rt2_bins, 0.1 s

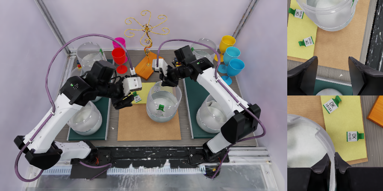R 304 -72 235, 18 70 -70, 98 -14 11, 7. L 180 79 316, 21 -71 -67, -98 -17 -12, 49. Camera -169 8 955, 49 2 -87, -1 -100 -2

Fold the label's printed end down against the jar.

0 139 113 130 128 127 117 255 134 148 127 129 124 143 124
